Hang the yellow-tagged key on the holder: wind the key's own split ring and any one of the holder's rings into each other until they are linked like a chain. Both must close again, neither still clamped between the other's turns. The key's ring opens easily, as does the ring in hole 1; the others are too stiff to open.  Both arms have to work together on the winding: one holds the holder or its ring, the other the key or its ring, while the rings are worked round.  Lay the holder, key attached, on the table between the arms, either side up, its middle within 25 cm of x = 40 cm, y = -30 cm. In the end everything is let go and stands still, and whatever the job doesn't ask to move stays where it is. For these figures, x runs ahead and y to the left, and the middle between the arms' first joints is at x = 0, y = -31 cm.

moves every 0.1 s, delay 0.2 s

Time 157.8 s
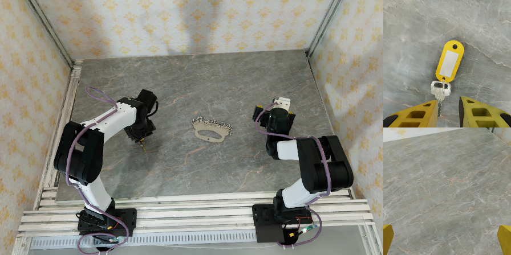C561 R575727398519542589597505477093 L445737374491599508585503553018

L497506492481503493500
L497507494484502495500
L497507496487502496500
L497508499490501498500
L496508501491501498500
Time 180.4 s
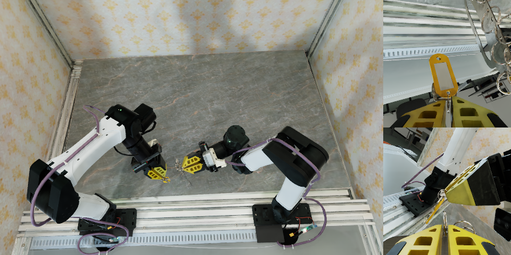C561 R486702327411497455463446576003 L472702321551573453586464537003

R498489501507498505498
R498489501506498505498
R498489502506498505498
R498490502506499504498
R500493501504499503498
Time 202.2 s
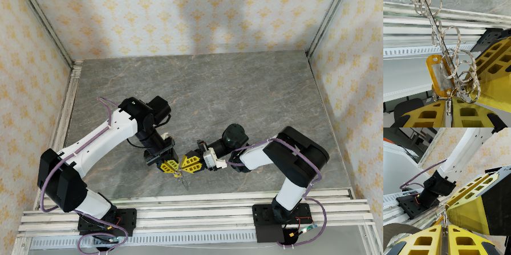C561 R486699327412497452464440571003 L482698325550573453586465537003

L501497502
L500496503
L499495504
L498495504
L498495505
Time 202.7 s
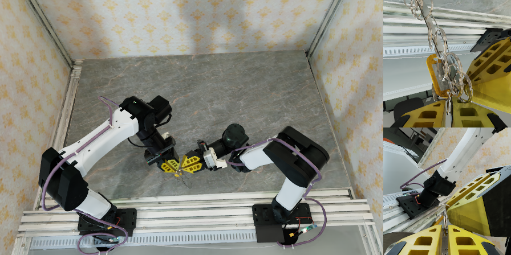C561 R486699327412496452464440571003 L482698325549573452586466538003

L497495504
L497495505
L497495505
L497496505
L497496505
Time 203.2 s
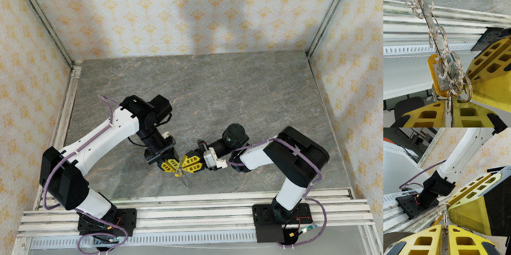C561 R486699327412496452464439571003 L482697325549573452587467537003

L497496505
L497496505
L497496504
R500502499 L498497502
R500502498 L499498501
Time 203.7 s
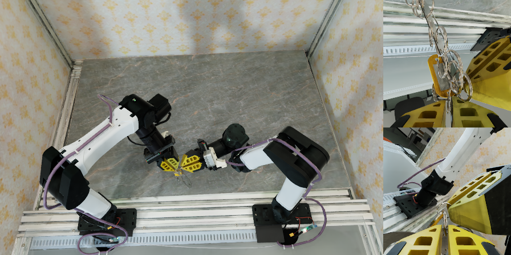C561 R485699328411496454466439572003 L482697326550573452586465537003

R501502497
R501502497
R501502497
R501502497
R501502497
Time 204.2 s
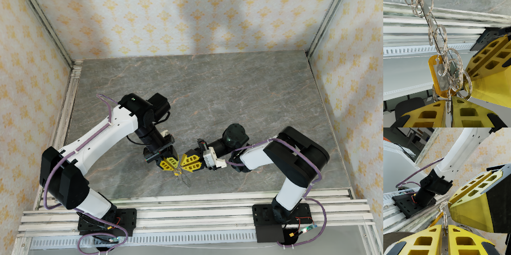C561 R485699328411496454466439572003 L482697326550573452586465537003

R501502497
R501502497
R501502498
R501502498
R501502498
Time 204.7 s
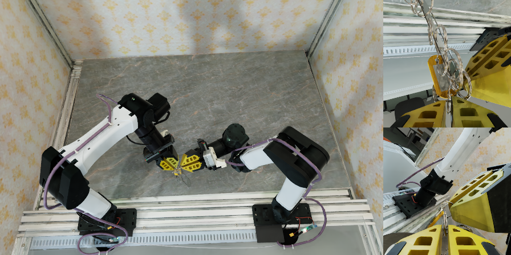C561 R485699328411496454466439572003 L482697326550572452586465537003

R500501498
R500501499
hold
hold
hold
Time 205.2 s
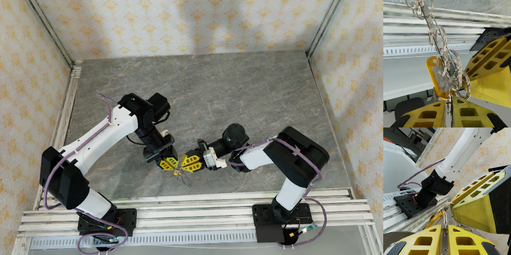C561 R485699328412496454465439571003 L482697326550573452586465537003

hold
hold
hold
hold
hold
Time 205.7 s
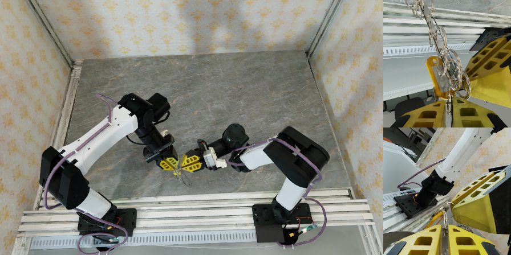C561 R485699328412496453465439571003 L482697326550573452586465537003

hold
hold
hold
hold
hold
hold
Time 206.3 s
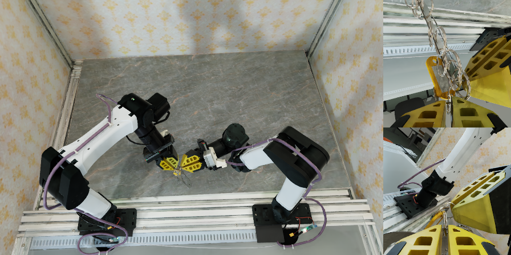C561 R485699328412496453465439571003 L482696326550573453586465537003

hold
hold
hold
hold
hold
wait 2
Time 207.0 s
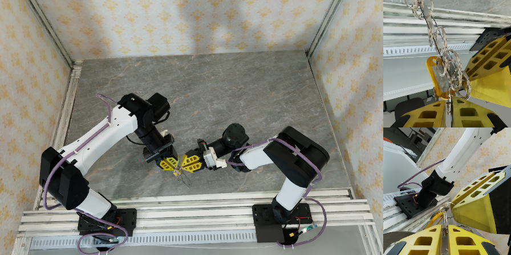C561 R485699328412496453465439571003 L482696326550573453586465537003

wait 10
R499500503499501500498 L498502504504500503500
R498500506499503500498 L496503508507500505500
R497500508499504500498 L496503511509500506500
R497500510499504500498 L496502512511500506500
R497499511499505500498 L496501514513500507500
R497497513499505500498 L496500516514500507500
R497497514499506501498 L496499517514500507500
R496496515499506501498 L496500518514500507500
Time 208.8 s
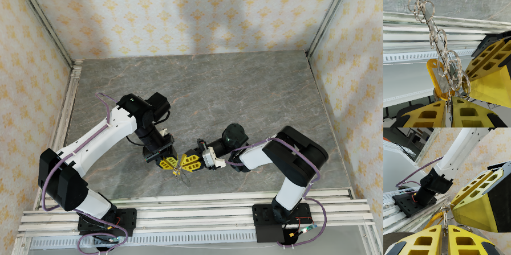C561 R485700329411496455466440572003 L481697328547577458587465534003

R497497516499507501498 L496500518515500508500
R497496517499507501498 L496499519515500507500
R497495517500507501498 L496499519515500507500
R497494518499507501498 L495499520515499507500
R497495516499507501498 L496498518516500507500
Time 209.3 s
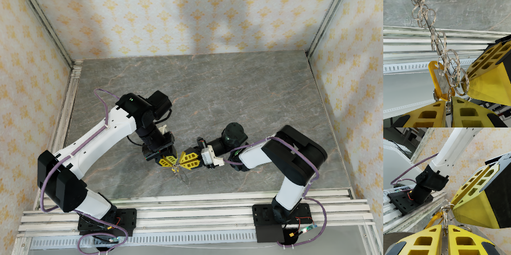C561 R484700332409496458469440574003 L480697331543584466589467530003

R498495516499507501498 L497498517516500507500
R498495515499508501498 L497498517516500508500
R498494515499508501498 L497497517516500508500
R498494516499508502498 L498497517517499507500
R499494515499508502498 L498496517517499507500
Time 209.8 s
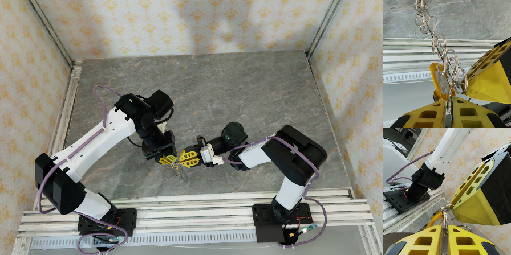C561 R483699333408496461471441575003 L479697332538589474592468525003

R499493516499509502498 L498496517517499506500
R499493516500509502498 L498496518517500506500
R499493516500509502498 L499495518517500506500
R499493516500509502498 L499495518517500506500
R499493517500510502498 L499494518517499506500
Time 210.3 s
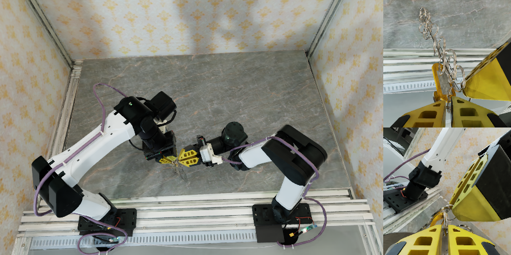C561 R483699334407496463472441576003 L479697333533593483593470520003

R500492517500510502498 L499494519518499505500
R500492517500511502498 L499493519518499505500
R500492517500511502498 L500493519518500505500
R500492517500511502498 L500493519518500505500
R501491517500511502498 L501492519518500504500
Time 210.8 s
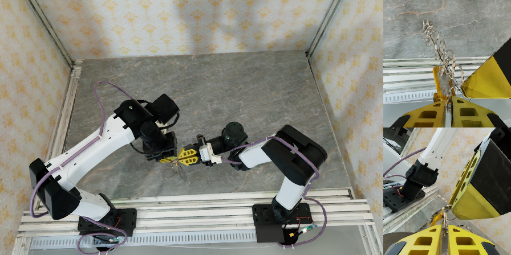C561 R483699335406495465475441577003 L479697334529595493595472515003

R501491517500511503498 L501492519519499504500
R501491517500511503498 L501492519519499503500
R501491517500511503498 L501492519519499503500
R502491516499511502498 L501492520519499503500
R502492516499511502498 L502493520519499502500
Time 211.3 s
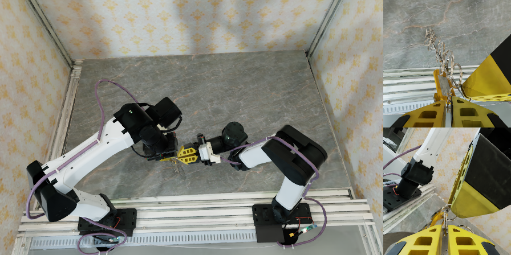C561 R482699336405495468478440577003 L478696335526597502596474511003

R502493516499511502498 L503493520519499502500
R502493516499511501498 L503494520519499502500
R503493516499511501498 L504494520519499502500
R503493516499511502498 L504494520520499501500
R503493516499511502498 L504494520520498501500
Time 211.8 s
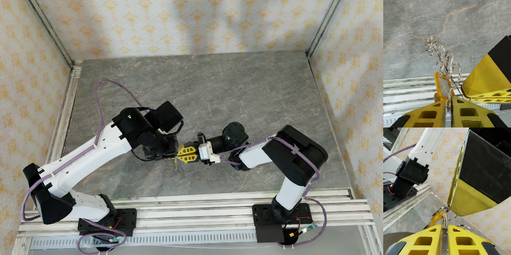C561 R482698337404494471480440578003 L478695336524596512597475506003

R503494516499511502498 L504495518518498501500
R503493515499511502498 L504495515516499501500
R503492515500510502498 L504494515514498501500
R503492515500510502498 L503494515513498500500
R502492515500509502498 L502494515511498500500
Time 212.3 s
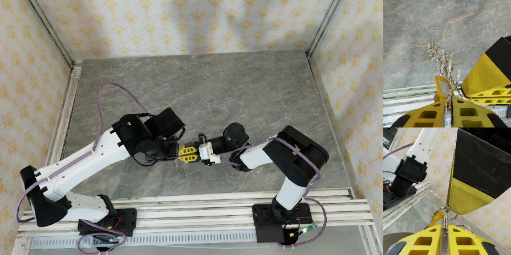C561 R483698337404494474482441579003 L479695337524595520597476501003

R501493512500507502498 L502495514510498501500
R501495510500506501498 L502497513509498502500
R500496508500504501498 L502498511508498502500
R500497505500503501498 L501499509506498502500
R500497503 L501500506504499502500
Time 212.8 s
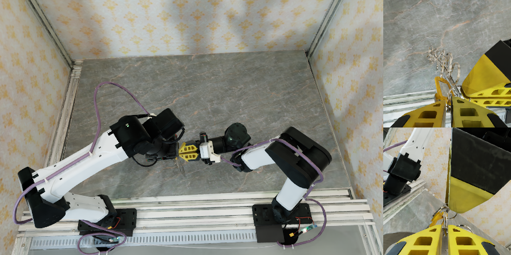C561 R483697340402494479487441580003 L479694339524593526597475501003

R500498501 L501500505503499501500
R500498500 L501501503
R500498499 L501501502
R500498498 L501501502
R500498498
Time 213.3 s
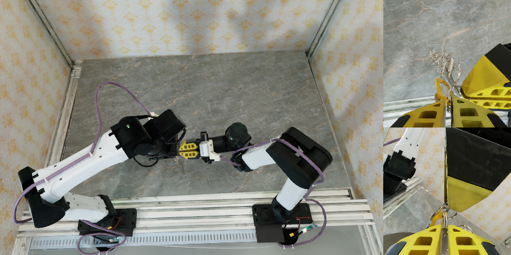C561 R483697341402493481489442580003 L479694340523593529597476500003

R500498498
R499498498
R499498498
R500498499
hold
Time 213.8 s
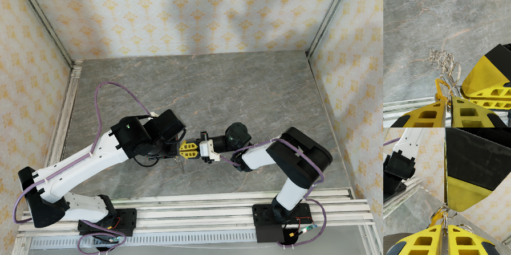C561 R483697341402493481489442581003 L479694340523593530597476500003

hold
R499499498
R500499499
R500498499
hold
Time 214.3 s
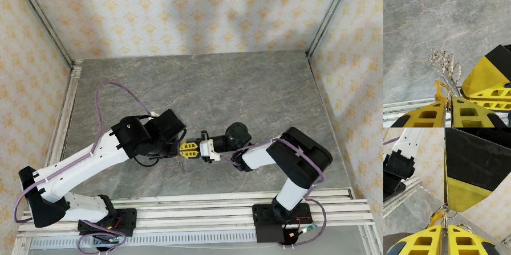C561 R483697341402493482489442581003 L479694341523593530597476501003

hold
hold
hold
hold
hold
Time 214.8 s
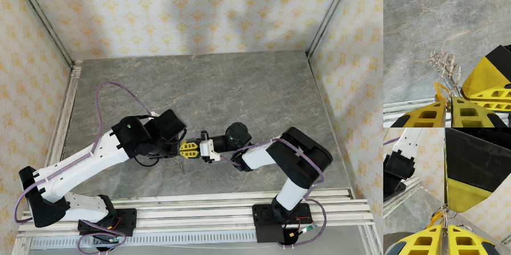C561 R483697341402493482489442580003 L479694341523593530597476501003

hold
hold
hold
hold
hold
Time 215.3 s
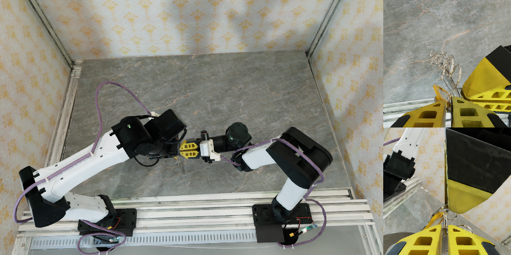C561 R483697341402493481489441580003 L479694341523593530597476501003

hold
hold
hold
hold
hold
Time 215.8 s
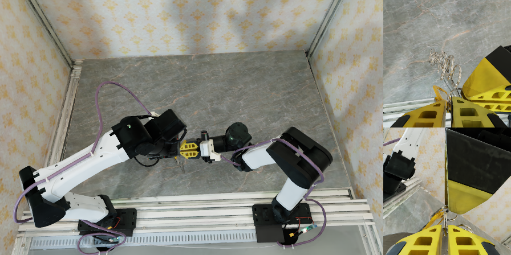C561 R483697341402493481489441580003 L479694341523593530597476501003

hold
hold
hold
hold
hold
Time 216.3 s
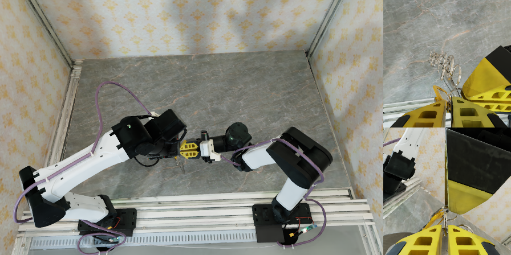C561 R483697341402493481489441580003 L479694341523593530597476501003

hold
hold
hold
hold
hold
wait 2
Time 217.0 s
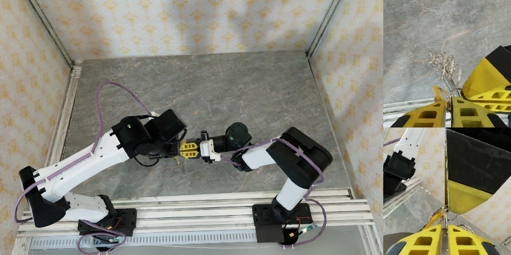C561 R483697341402493481489441580003 L479694341523593530597476501003

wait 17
R500500502500501500498 L500498503504500500500
R500500503500503500498 L501497507509499500500
R500500503500503500498 L501497507511500500500
R501500504500504500498 L501497508513500500500
R501501505500504500498 L501496509514500499500
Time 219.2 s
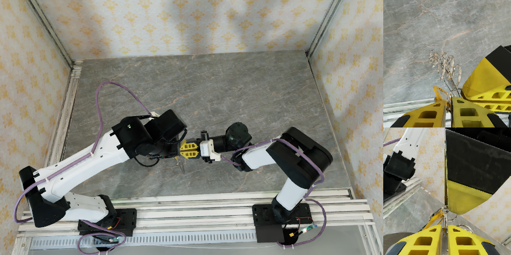C561 R483696341402493481489441580003 L480694341522592532597477499003

R501502505499505500498 L501495508514500499500
R501502505499506500498 L501494509514500499500
R502502506499506500498 L502494509515500499500
R502502506499506500498 L502494509515500498500
R503503505499506500498 L503495508515501498500
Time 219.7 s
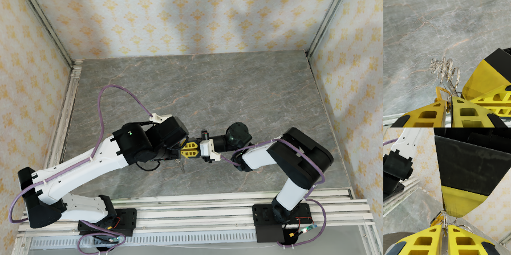C561 R483696342402492483491440580003 L480694342521588542598478496003

R503503505498506500498 L503495508514501498500
R503503505498507500498 L504495508514501498500
R503503505498507500498 L504495508515502498500
R504503505498507500498 L505494507515502497500
R503503505499507500498 L505494507514502497500
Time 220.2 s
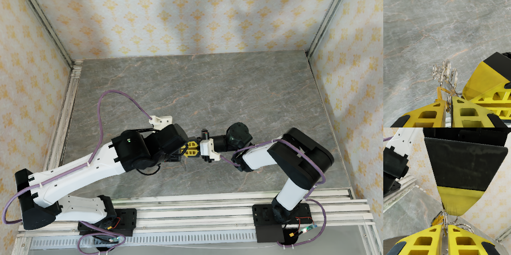C561 R483696343401492486493440580003 L480694343522583552597479493003

R503502505499507500498 L505494506514503498500
R503503505498507500498 L505495506514503498500
R504503504498507500498 L505495505513503498500
R503503504498507500498 L505495505513503497500
R503502503498507500498 L506494504513503497500
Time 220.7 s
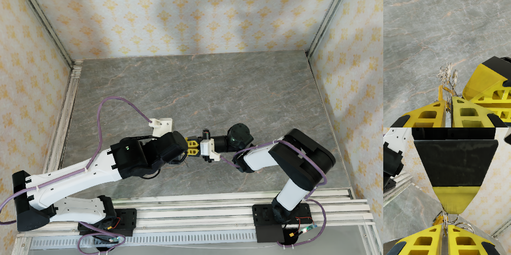C561 R484696344401492490497440580003 L480693344523576561597479488003

R503502503498507500498 L505494504513503497500
R503502503498506500498 L506494504512503497500
R503502502498506500498 L506495504512502497500
R503503502498506500498 L506495503512502497500
R503503501499506500498 L506494503512502496500
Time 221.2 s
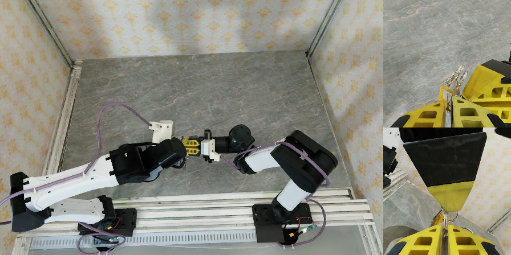C561 R485696345400492495501441580003 L481693345526568568597480483003

R502502501499505500498 L506494503512502496500
R502502499499505500498 L504496502510503496500
R502502498499504500498 L503499500508503497500
R502503497 L503500499506502498500
R502502497 L502499499505502498500
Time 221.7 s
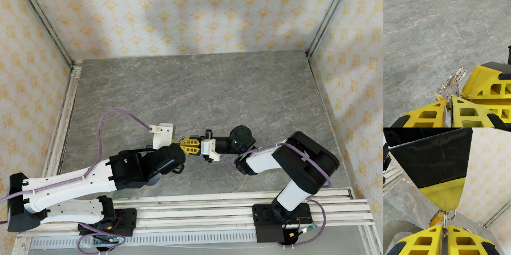C561 R485696346400492500505441581003 L481693345528561574596481479003

R502502497 L502499499504501499500
R502502497 L502499499503501498500
R502502497 L502499499503501499500
R502502497 L502499500503501498500
R501501498 L501498501503501499500
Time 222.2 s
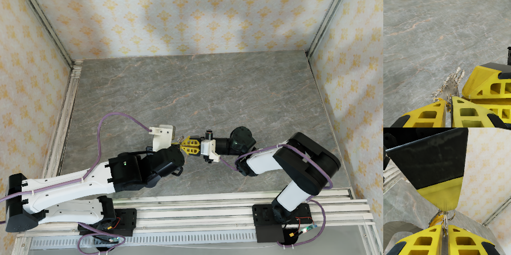C561 R485696345400492501506442581003 L481694345529560575596481478003

L501496501
L501496501
L500497501
L500498501
hold
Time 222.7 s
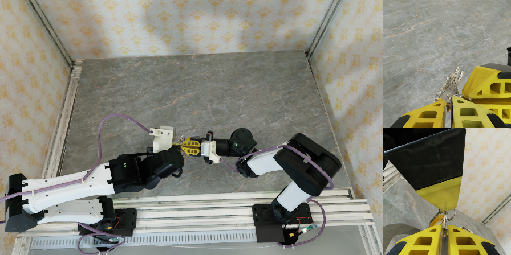C561 R486696345400492502507442581003 L482693345530558576595481476003

hold
R500502499
R500502499
R500502499
hold
